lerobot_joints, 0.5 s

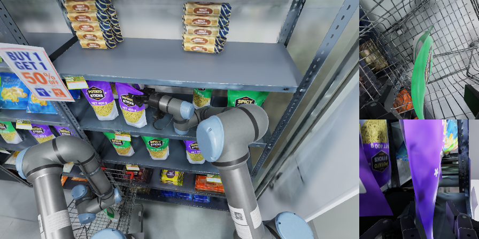R joints 111 -50 90 -220 -52 -176, 624 253 237, 52 86 0, -85 51 9, 42. L joints 114 -16 121 -201 -92 154, 341 602 -454, 10 2 -99, -76 65 -6, 88. Camera -115 59 801, 69 -3 -73, -8 -100 -3
{"right_j1.pos": 110.8, "right_j2.pos": -49.8, "right_j3.pos": 89.9, "right_j4.pos": -220.1, "right_j5.pos": -52.3, "right_j6.pos": -175.5, "right_grip.pos": 47, "left_j1.pos": 114.4, "left_j2.pos": -16.2, "left_j3.pos": 121.2, "left_j4.pos": -200.7, "left_j5.pos": -91.5, "left_j6.pos": 154.1, "left_grip.pos": 100}

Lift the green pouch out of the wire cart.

{"right_j1.pos": 109.6, "right_j2.pos": -51.4, "right_j3.pos": 93.1, "right_j4.pos": -221.2, "right_j5.pos": -51.2, "right_j6.pos": -175.4, "right_grip.pos": 75, "left_j1.pos": 111.7, "left_j2.pos": -8.7, "left_j3.pos": 112.3, "left_j4.pos": -197.3, "left_j5.pos": -88.5, "left_j6.pos": 151.8, "left_grip.pos": 54}
